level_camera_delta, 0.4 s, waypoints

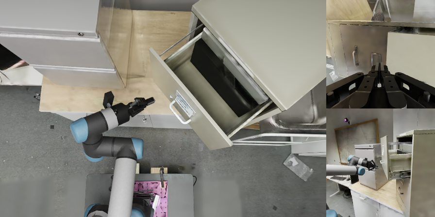R -50 963 223, 82 37 45, 28 -93 25, 1. Camera 1414, 0 98 20, 100 0 0

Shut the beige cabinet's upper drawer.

R522476501501502501499
